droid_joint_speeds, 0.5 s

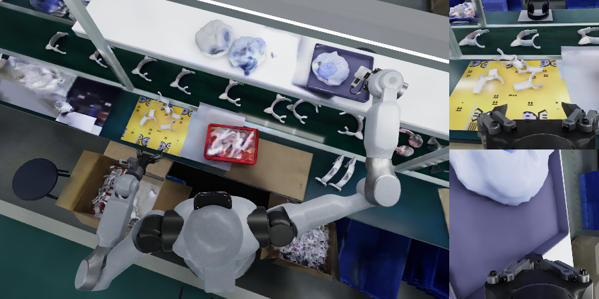R joints -122 -20 111 65 -8 -25 -70, 609 -688 445, 60 -39 -70, 59 -38 71, 0. L joints 104 -43 -57 -128 -49 36 2, 421 328 138, 79 -21 -57, -26 -97 0, 90. Camera 1 -21 1312, 32 -2 -95, -3 -100 1

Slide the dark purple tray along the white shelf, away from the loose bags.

[0.02, 0.03, 0.00, -0.30, -0.02, 0.26, 0.02, 1.00, 0.00, 0.00, 0.00, 0.00, 0.00, 0.00, 0.00, 0.00]
